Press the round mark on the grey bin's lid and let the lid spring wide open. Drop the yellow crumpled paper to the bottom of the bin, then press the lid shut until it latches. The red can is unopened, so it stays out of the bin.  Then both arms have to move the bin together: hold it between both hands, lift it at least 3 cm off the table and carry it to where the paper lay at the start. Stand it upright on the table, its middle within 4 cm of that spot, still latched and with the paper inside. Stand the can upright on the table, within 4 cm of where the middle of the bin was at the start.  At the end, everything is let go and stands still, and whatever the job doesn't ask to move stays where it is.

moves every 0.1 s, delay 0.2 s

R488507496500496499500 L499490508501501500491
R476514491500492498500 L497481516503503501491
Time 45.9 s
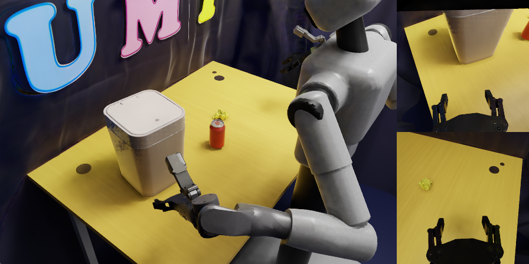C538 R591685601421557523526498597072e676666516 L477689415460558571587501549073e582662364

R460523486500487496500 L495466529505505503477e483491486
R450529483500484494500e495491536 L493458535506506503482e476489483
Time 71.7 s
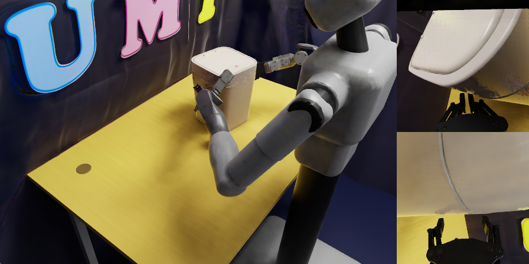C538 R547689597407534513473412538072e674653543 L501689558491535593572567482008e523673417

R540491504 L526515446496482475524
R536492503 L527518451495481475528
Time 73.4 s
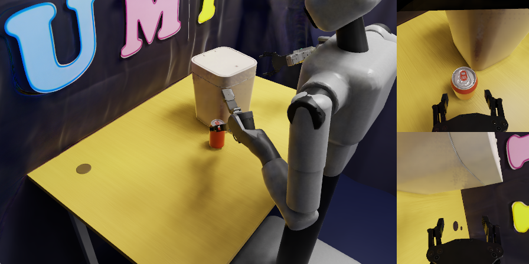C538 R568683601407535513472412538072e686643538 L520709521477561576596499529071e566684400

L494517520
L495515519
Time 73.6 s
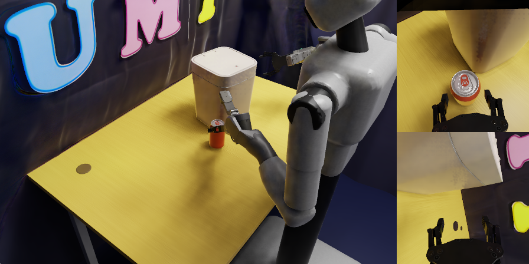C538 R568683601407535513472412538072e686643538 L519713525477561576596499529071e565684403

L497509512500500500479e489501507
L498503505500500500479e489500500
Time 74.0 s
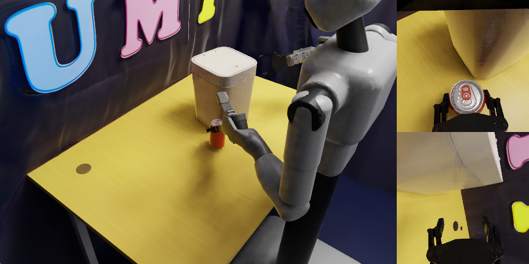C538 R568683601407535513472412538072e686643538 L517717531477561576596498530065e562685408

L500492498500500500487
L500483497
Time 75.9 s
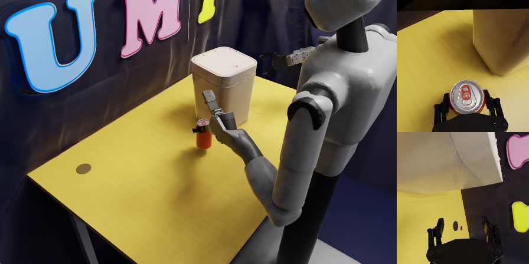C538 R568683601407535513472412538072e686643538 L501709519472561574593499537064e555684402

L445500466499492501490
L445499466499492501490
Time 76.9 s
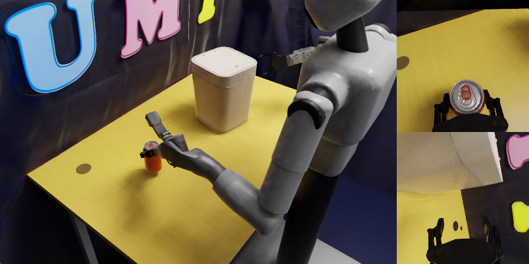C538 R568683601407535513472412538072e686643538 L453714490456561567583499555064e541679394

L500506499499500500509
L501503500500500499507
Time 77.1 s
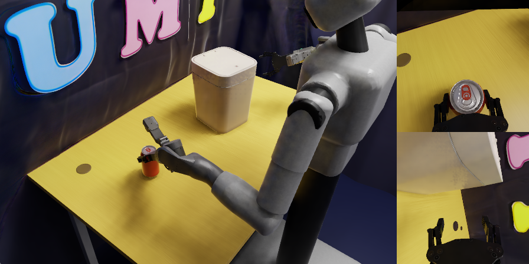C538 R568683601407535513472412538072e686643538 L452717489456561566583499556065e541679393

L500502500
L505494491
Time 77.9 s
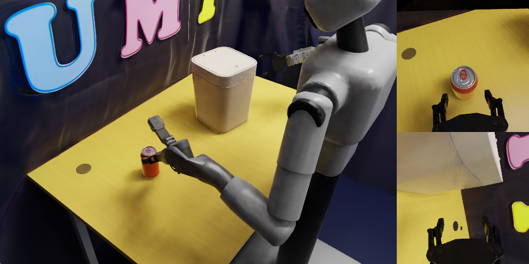C538 R568683601407535513472412538072e686643538 L459707478457561566583499556071e547677384

L503497495
hold
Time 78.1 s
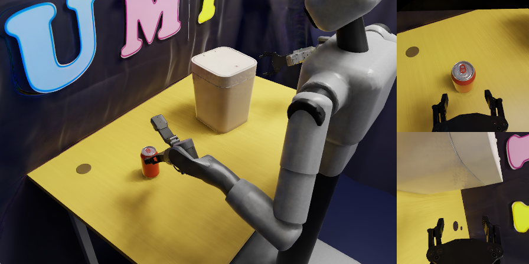C538 R568683601407535513472412538072e686643538 L462704474456561566583499556071e550675380

hold
hold
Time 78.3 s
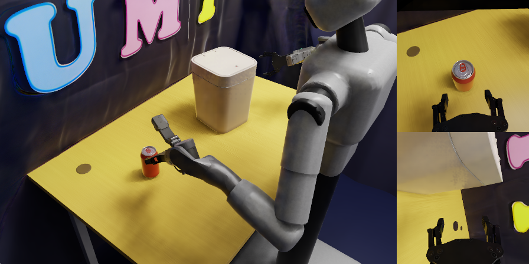C538 R568683601407535513472412538072e686643538 L462703473456561566583499556071e551675379

hold
hold
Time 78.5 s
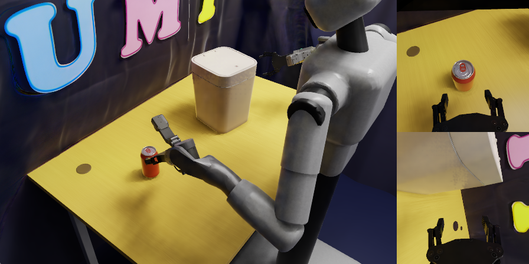C538 R568683601407535513472412538072e686643538 L462703473456561566583499556071e551675379

hold
hold
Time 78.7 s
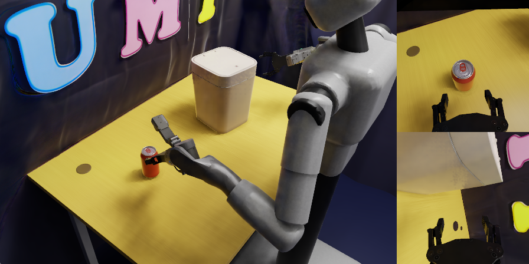C538 R568683601407535513472412538072e686643538 L462703473457561566583499556071e551675379

hold
hold
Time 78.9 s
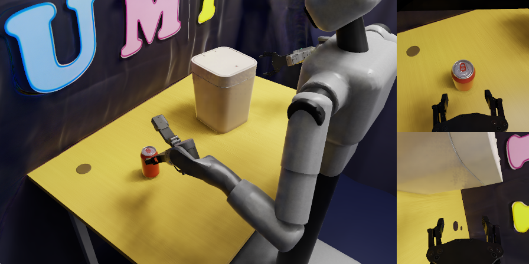C538 R568683601407535513472412538072e686643538 L462703473457561566583499556071e551675379

hold
hold
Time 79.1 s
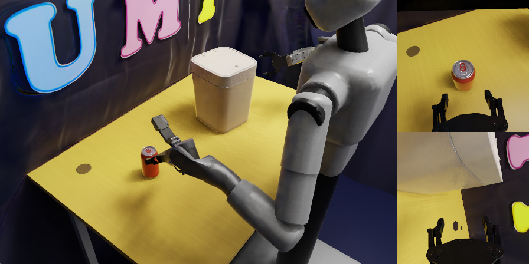C538 R568683601407535513472412538072e686643538 L462703473457561566583499556071e551675379

hold
hold
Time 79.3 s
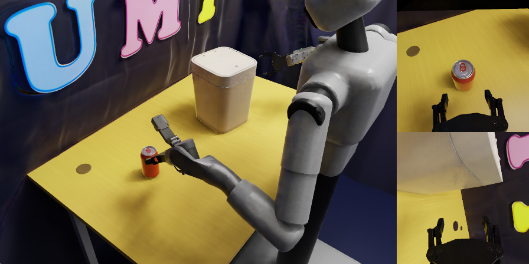C538 R568683601407535513472412538072e686643538 L462703473457561566583499556071e551675379

done
